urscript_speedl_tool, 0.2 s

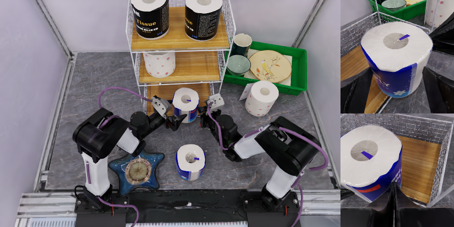R 91 861 504, -40 13 91, 92 4 40, 0. L 0 855 502, 77 -2 63, 63 5 -77, 77. Camera 956, -3 87 49, 100 3 0

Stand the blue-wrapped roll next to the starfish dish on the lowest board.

speedl(in_tool([0.029, -0.007, -0.086, 0.00, -0.18, 0.04]), a=5) # right
rq_move(255) # right
speedl(in_tool([0.001, 0.036, 0.041, 0.55, -0.01, -0.09]), a=5) # left
rq_move(23) # left
